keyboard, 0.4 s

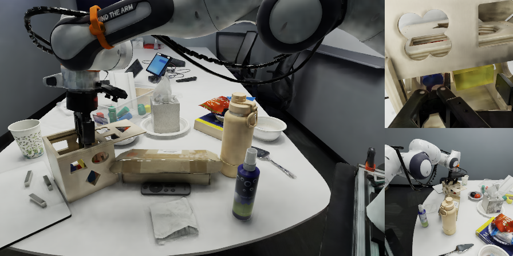R -288 341 543, -4 98 -18, 57 -13 -81, 62. Camera 450, 1 44 90, 100 -3 0

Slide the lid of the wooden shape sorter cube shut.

-
